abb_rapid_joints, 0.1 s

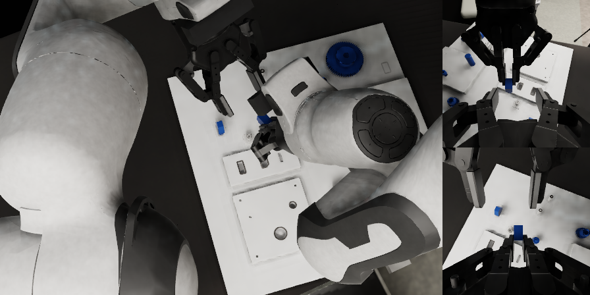R joints -6 5 12 -166 -11 196 -43, 430 -172 100, 41 11 -91, 25 -97 0, 12. L joints -21 52 -10 -67 -21 84 95, 483 -144 137, -69 -16 -71, -24 97 2, 51. Camera 168 33 1017, 28 -13 -95, -42 -91 0
T_ROB_R: MoveAbsJ [-6.4,5.0,12.3,-166.0,-10.8,195.7,-43.1], vmax, fine, tool0;
T_ROB_R: g_MoveTo 11.8;
T_ROB_L: MoveAbsJ [-21.5,52.4,-9.8,-67.2,-21.3,84.4,95.4], vmax, fine, tool0;
T_ROB_L: g_MoveTo 50.6;

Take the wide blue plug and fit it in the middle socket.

T_ROB_R: MoveAbsJ [-6.1,4.6,12.5,-166.1,-10.6,196.0,-42.9], vmax, fine, tool0;
T_ROB_R: g_MoveTo 0.0;
T_ROB_L: MoveAbsJ [-21.6,53.0,-10.0,-66.7,-22.2,85.7,94.6], vmax, fine, tool0;
T_ROB_L: g_MoveTo 50.9;
